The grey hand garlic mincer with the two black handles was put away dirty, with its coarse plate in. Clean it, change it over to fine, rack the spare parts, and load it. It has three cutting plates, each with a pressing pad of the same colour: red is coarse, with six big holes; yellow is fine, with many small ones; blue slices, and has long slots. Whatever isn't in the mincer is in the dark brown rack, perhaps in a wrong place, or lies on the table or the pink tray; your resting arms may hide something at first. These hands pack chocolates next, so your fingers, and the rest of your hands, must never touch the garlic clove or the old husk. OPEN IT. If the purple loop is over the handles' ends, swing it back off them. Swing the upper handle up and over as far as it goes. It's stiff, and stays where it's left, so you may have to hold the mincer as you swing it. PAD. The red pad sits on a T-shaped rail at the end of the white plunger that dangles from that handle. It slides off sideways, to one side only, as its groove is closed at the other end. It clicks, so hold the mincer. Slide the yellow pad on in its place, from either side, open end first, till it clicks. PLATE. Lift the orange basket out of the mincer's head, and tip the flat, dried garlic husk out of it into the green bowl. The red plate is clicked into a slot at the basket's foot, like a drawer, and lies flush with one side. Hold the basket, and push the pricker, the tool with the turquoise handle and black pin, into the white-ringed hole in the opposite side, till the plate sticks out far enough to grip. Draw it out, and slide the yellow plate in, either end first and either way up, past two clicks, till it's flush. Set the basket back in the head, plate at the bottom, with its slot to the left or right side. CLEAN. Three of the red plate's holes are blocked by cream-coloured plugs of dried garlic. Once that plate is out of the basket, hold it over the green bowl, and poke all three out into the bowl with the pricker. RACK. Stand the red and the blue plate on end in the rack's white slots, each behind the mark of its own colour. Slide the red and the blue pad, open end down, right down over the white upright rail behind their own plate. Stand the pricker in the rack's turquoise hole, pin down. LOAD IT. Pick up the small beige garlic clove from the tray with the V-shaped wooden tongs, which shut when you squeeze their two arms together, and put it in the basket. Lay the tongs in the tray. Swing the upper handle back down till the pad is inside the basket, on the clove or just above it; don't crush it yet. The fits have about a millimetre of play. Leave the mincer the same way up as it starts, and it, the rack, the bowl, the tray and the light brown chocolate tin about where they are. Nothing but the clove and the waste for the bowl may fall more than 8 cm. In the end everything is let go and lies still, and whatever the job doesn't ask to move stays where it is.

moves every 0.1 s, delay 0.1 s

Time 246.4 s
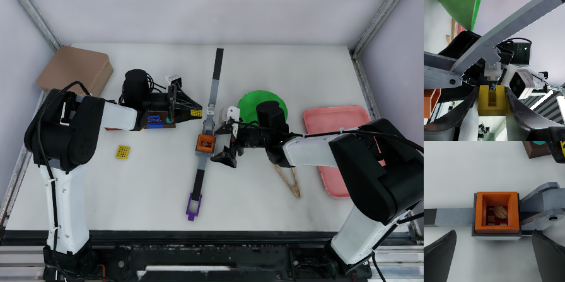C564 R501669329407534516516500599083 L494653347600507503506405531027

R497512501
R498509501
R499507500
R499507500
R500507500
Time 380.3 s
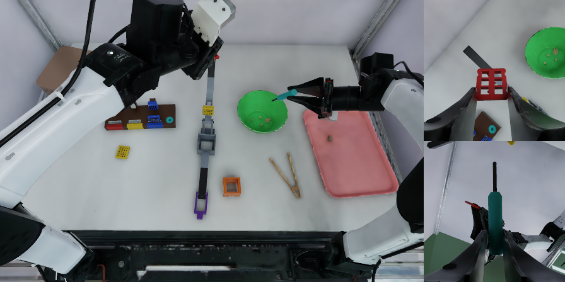C564 R547625340412540527489537408015 L495602354555544571569523432035

R500502501 L478526492482492507490
R500502501 L486526494486494506490
R500502501 L489516498490495504490
R500502501 L490507500494495502490
R500502500 L478503502491491502490
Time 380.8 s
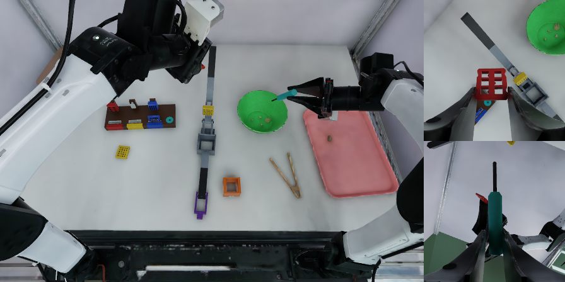C564 R547625340412540527489537408015 L491608351549556566570519431035

R500502501 L466504504486487503490
R500502500 L448509505478481505490
L437517503471477507490
L433529497467475508490
L433538490464475508490
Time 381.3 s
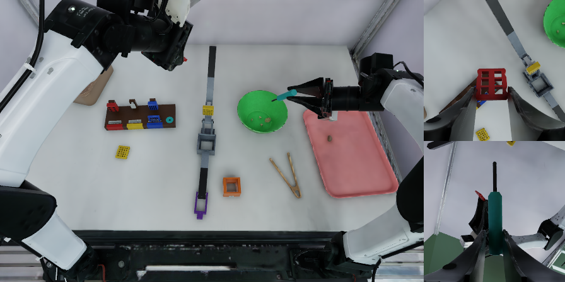C564 R547625340412540527489537408015 L478606355538566565580512441035

L450535484470482507490
L466525482478487505490
L482515482486492504490
L489507486491495502490
L491503491494495502490
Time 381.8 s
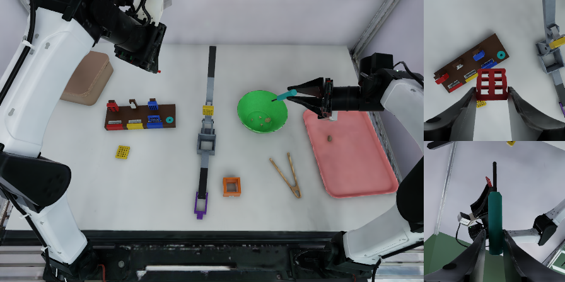C564 R547625340412540527489537408015 L464615354524582551588503453035

L492503493495496502490
L481510494490492502490
L469518495485487503490
L451537496477481505490
L437555495470476506490
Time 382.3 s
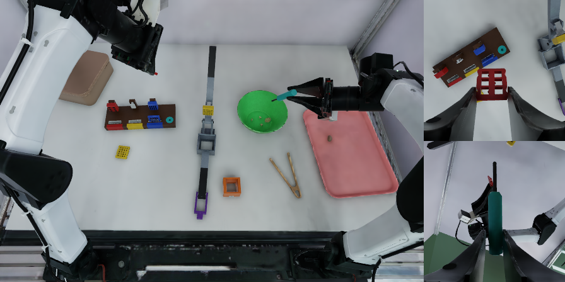C564 R547625340412540527489537408015 L460616354521585548590502457035

L435570491467475506490
L439575488467476505490
L446576486470478504490
L452576485472480504490
L457571487475482504490
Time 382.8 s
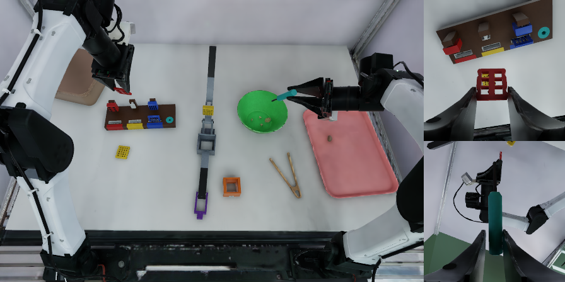C564 R547625340412540527489537408015 L438641356507597522599496483035

L461565491478483504490
L468552492481486503490
L473541489483487503490
L482524488488491503490
L488509489492494503490
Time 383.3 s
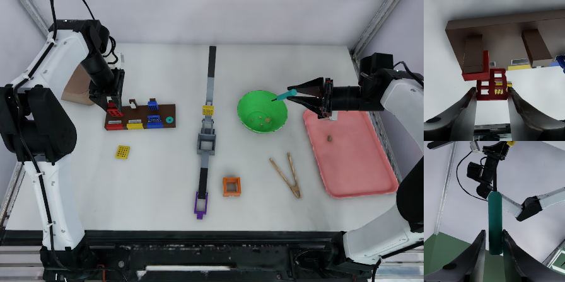C564 R547625340412540527489537408015 L426664355504600501600496500035

L493500491494496502490
L494499490494496502490
L494499490494496502490
L494499490494496502490
L495499490494497502490
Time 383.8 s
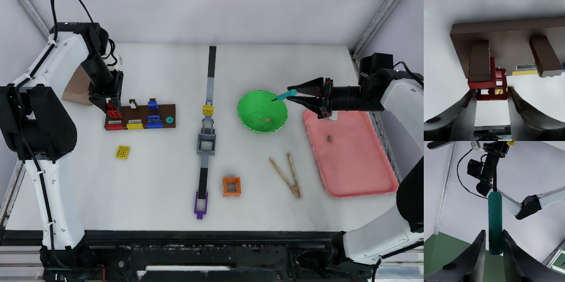C564 R547625340412540527489537408015 L425665355503600501600497502035

L495500489494498502490
L497501491495499501490
L498500493497499500490
L500500497
hold
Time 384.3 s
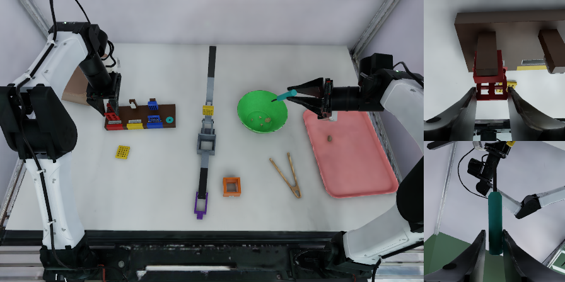C564 R547625340412540527489536408015 L423665353502600496600498505035

hold
hold
L500499500499500500490
L499499500498499501490
hold
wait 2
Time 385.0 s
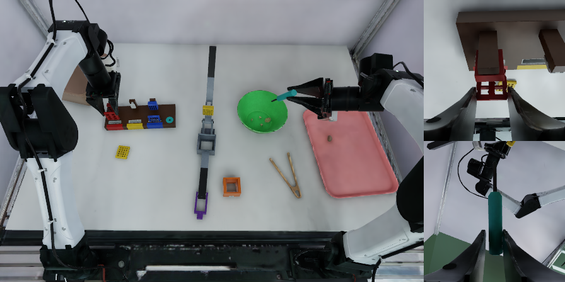C564 R547625340412540527489536408015 L423665353502600495600499506035

hold
hold
hold
hold
hold
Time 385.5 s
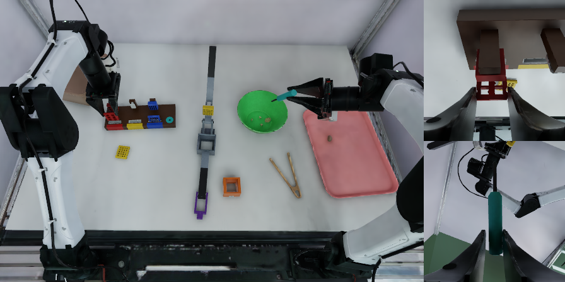C564 R547625340412540527489536408015 L423665352501600494600500506035

L500503501
L500506501
L500508501
L500509501
L500510501
L500511500
L500512500
L500513500
L500514501
L500513502
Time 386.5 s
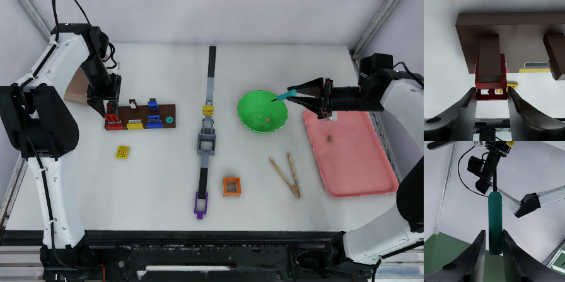C564 R547625340412540527489536408015 L423667352501600493600500506035

L500513502
L500514502
L500515501
L500512501
L500509501
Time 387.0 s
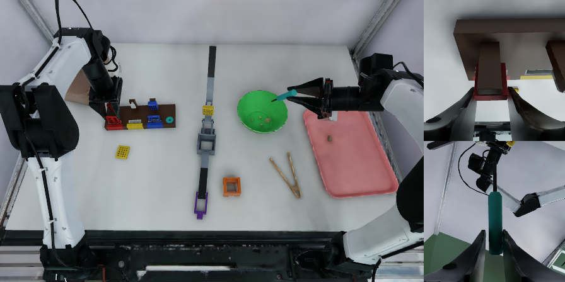C564 R547625340412540527489536408015 L423670352501600493600500506035

L500508501
L500508500
L500507500
L500506501
L500503501
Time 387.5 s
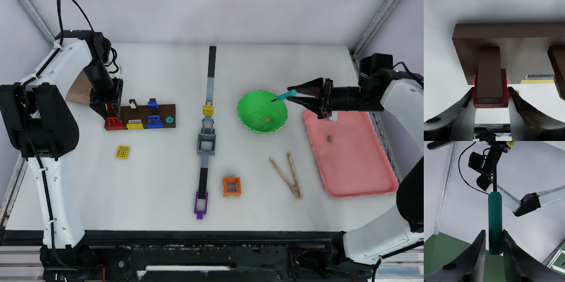C564 R547625340412540527489536408015 L423671352501600493600500506035

L500500500
L500500500
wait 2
R483491498498497497490 L500500500500500500516
R466482496496493494490 L500500500500500500516
R450475495494491490490 L500500500500500500514
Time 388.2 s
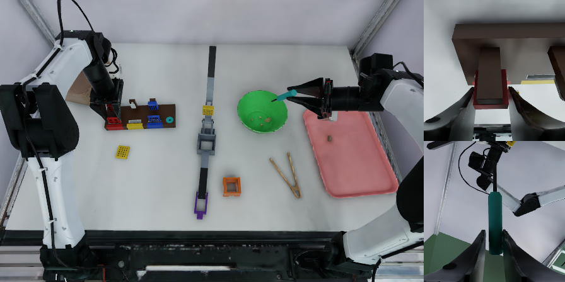C564 R546625340412541526490536407015 L423672353501600493600500506042

R441469496492490487490
R459479498492495489490 L500486499
R479492500492500491490 L500472500
R496505502491504493490 L502468499500501500500
R502507504493505493490 L503469497501501501500
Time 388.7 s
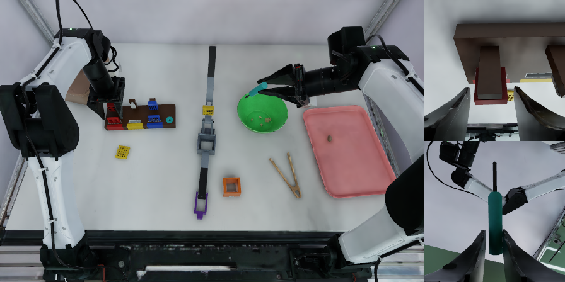C564 R527616337413547512506535406015 L423669354501600495600499506050

R499503504495503494490 L504480491500502501500
R496500504496502494490 L505483490501502501500
R479496502496499491490 L504483491504503501500
R462493500495497488490 L506479493506503501500
R462493499496496489490 L507475497510504501500
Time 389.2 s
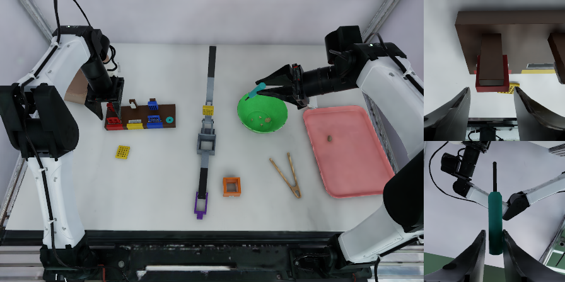C564 R525616338415552510508530405015 L423668350500600491600501506050

R473497500496499490490 L509473500512505502500
R492502503496503492490 L511476499512505502500
R501503506496505493490 L511478499512506502500
R501501505498504494490 L511479498513506502500
R500499505498503495490 L511478496513507502500
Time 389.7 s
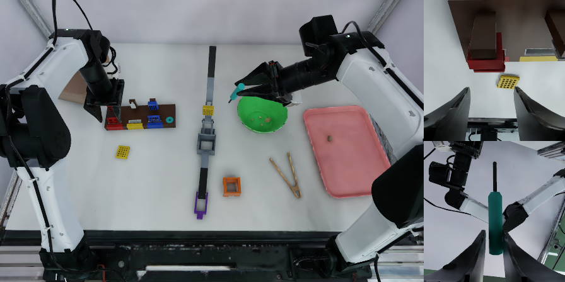C564 R515615336418557503515527405015 L424665347498600497600502504050

R482500504498501492490 L512476495515507503500
R465501503498498489490 L513475496516508503500
R449506500498496486490 L515475494518509503487
R444511497498496485490 L515475494519509503487
R465511500498500487490 L517474491521511504490
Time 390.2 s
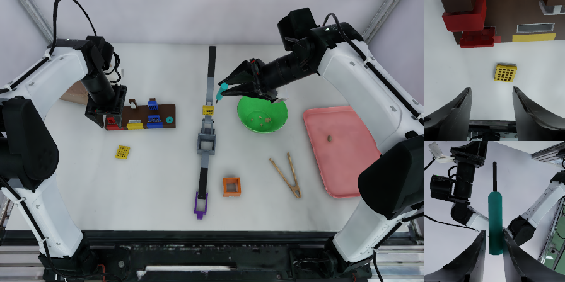C564 R504616335421562498523525406015 L427662340495600506600505499042

R487507504498503490490 L519473490523512504500
R502502507499506493490 L524470487527513505500
R506499508500506494490 L528468486530515505500
R505498508501505495490 L532466488533515505500
R504497507501504496490 L534464492535514504500
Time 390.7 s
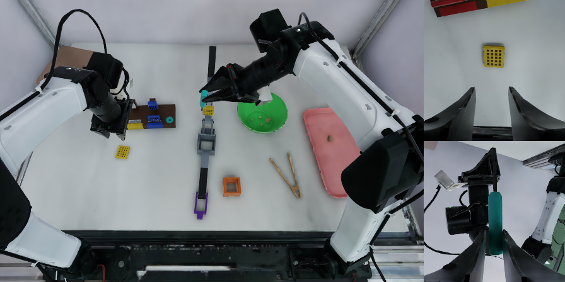C564 R496619333426567494527521406015 L435657328492596528598512487037

R504497506501504497490 L525470502528509502500
R503500504500503498490 L515477510520505501500
R502502502 L507484515513501500500
L504490512509500500500
L504490508508501500500
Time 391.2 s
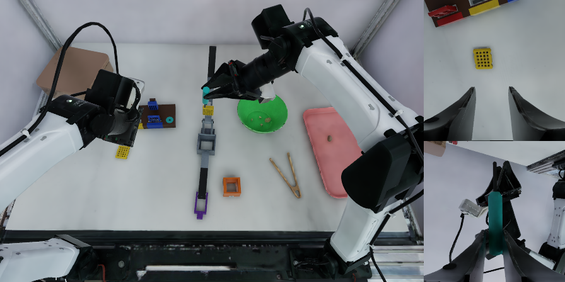C564 R497618335428570497524521405015 L442651325494587549596519479037

L507489506509501500500
L520481500517505499500
L534472494526508498500
L547462492534510495500
L552454497539509492500
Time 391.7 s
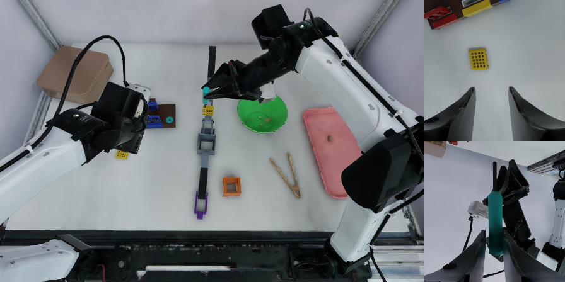C564 R497618335428570497524521405015 L447650322496582558594523475037

L541458505534505491500
L530466509527501492500
L516473512519498493500
L510478511514498494500
L508480508510499495500
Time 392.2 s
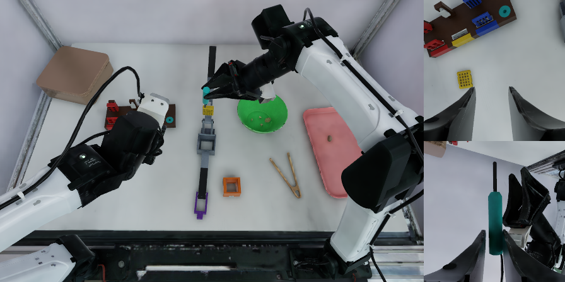C564 R497618335428570497524521405015 L459643320505563578593526473037

L508481506509499495500
L520476504514501493500
L532470503520503490500
L550462506527506485500
L560454512532506481500
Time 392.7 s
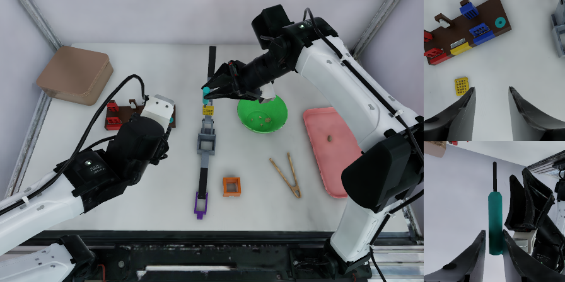C564 R497618335428570497524521405015 L464641320509555583593526473037

L562449520533504478500
L561449524531503478500
L552454524527502480500
L545456521524502481500
L539457517521502482500
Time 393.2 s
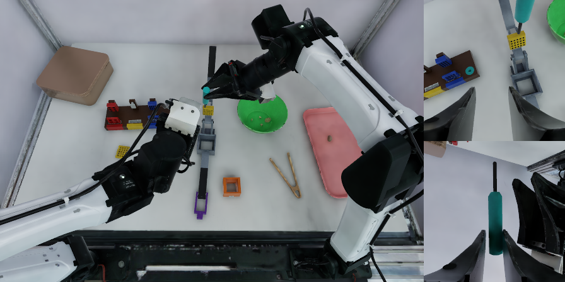C564 R497618335428570497524521405015 L484634325522528593595517472037

L536458514519502483500
L527462508515502487500
L519464505512502490500
L512465502510501491500
L510468501509501493500
